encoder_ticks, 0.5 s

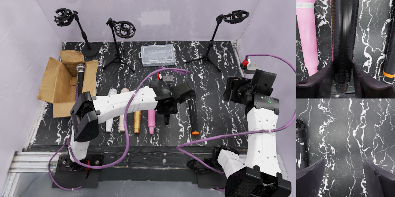R joints -20 55 49 -39 -12 -9, 262 -368 176, 73 -6 -69, -8 -100 -1, 61. L joints -67 116 102 -60 -25 -65, 216 -84 117, 49 -7 -87, 2 -100 9, 32. Camera -131 -17 834, 49 2 -87, 1 -100 -2
1822,2670,2609,1609,1916,1941,61,1287,3363,3206,1370,1763,1305,32

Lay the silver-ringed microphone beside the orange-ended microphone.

1822,2670,2609,1609,1916,1941,61,1231,3530,3374,1326,1732,1238,0
